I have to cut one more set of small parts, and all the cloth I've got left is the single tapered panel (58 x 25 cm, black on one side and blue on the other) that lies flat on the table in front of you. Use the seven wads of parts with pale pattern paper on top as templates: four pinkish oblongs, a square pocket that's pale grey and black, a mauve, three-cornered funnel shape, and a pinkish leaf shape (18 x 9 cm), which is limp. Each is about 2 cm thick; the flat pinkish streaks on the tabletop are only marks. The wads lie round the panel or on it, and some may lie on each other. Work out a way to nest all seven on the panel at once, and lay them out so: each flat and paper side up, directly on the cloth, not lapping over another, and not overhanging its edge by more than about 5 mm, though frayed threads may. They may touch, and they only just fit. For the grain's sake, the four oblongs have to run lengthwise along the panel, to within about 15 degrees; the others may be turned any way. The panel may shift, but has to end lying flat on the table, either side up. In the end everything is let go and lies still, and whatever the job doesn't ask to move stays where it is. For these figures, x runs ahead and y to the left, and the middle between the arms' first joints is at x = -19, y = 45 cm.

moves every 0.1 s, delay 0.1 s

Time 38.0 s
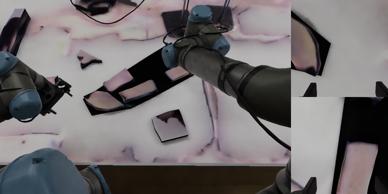C559 R544697405494600502435495575087 L416686352518598511438520424087

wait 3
R500500497
R499502490500495502500
R498502480499489504500
R496502470499482507500
R496503460499478509500
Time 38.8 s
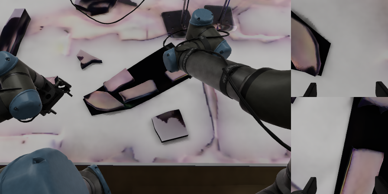C559 R543698398490599499426493567087 L416686352518598511438520424087

R496504452501474512500
R496503446502472513500
R497502442503470514500
R497502440504469515500
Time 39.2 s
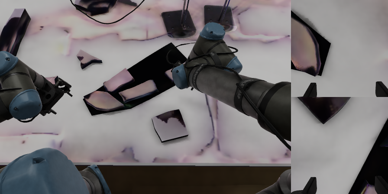C559 R541701376473596494409476533087 L416686352518598511438520424087

R498502439505469515500
R498501440506471515500
R499500444507474514500
R499499450507477513500
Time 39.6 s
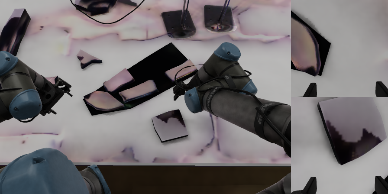C559 R539701357460591490408460501087 L416686352518598511438520424087

R500499458507481511500
R500499468506485509500
R501499480504491506500
R500498492502496502500
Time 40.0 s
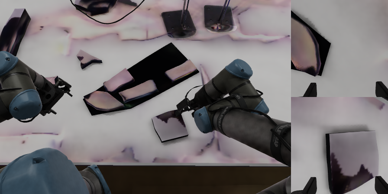C559 R539701344452587487416450479087 L416686352518598511438520424087

R501499498
R500499501
hold
hold
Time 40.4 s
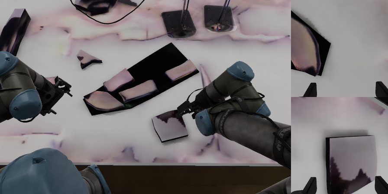C559 R539701343452587488416450478087 L416686352518598511438520424087

L505501502501501500500
L521505509503504499500
L546511517505509498500
L572516522507513497500
L593519519508517496500
L610520511509519495500
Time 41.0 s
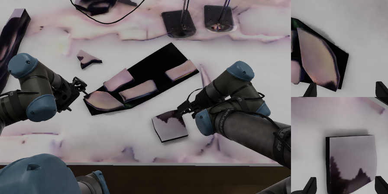C559 R539701343452587488416450478087 L439691358523596516428528436087

L622521498508521493500
L626519483508521492500
L622517468506521491500
L609514457505520491500
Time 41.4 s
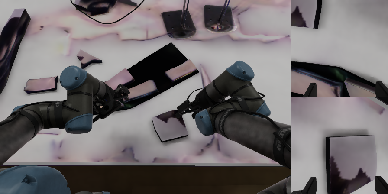C559 R539701343452587488416450478087 L488699350539591517417542463087

L591511453504518491500
L569508458503514493500
L543504471501509496500
L519502487500504498500
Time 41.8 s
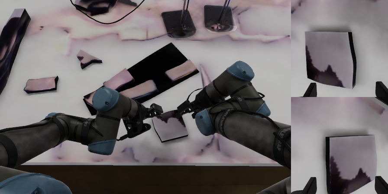C559 R539701343452587488416450478087 L510701337548587513416550478087

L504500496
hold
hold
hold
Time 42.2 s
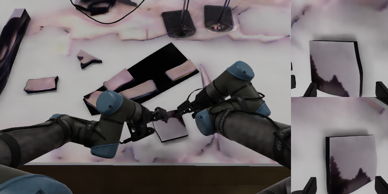C559 R539701343452587488416450478087 L511701336549586512416550479087

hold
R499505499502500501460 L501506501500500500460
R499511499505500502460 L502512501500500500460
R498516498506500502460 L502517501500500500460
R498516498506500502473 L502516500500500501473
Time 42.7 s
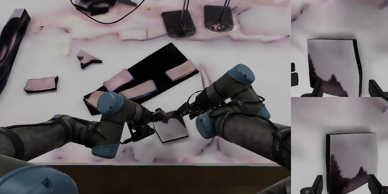C559 R538704343450586493417450475051 L512705336549586512416550479051

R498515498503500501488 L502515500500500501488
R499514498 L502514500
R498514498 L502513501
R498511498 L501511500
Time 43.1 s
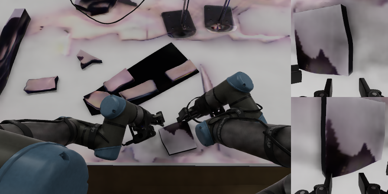C559 R538708343450586495417450474044 L513709336548587512416550479044

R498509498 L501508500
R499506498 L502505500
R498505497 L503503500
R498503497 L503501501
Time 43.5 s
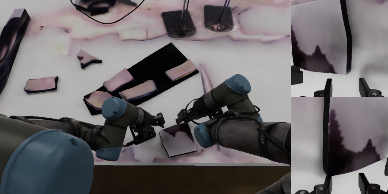C559 R537711343450586495417450474044 L513712336548587512416550479044

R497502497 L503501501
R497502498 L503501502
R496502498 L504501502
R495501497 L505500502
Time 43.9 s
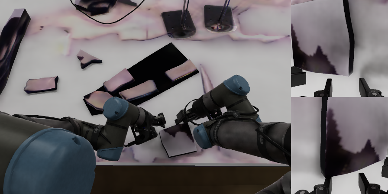C559 R536711343450586495417450474044 L514712337548587512416550479044

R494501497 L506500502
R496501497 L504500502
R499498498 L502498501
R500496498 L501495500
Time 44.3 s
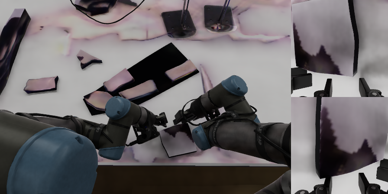C559 R535711342450586495417450474044 L516712337548587512416550479044

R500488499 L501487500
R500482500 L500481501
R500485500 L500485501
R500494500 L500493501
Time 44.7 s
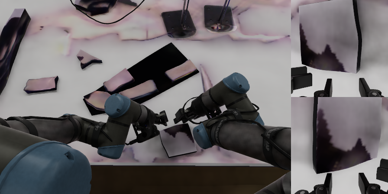C559 R535706342450586495417450474044 L516707337548587512416550479044

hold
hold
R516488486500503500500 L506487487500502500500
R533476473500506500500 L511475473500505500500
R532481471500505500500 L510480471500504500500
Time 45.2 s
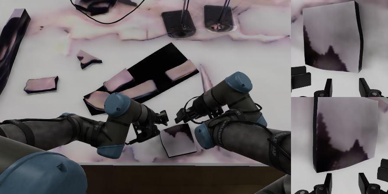C559 R540702338450586496416450477044 L517702333549587511415550481044

R517496480 L504495479
R507507486 L501506484
R507505486 L500506484
R507505485 L500506484
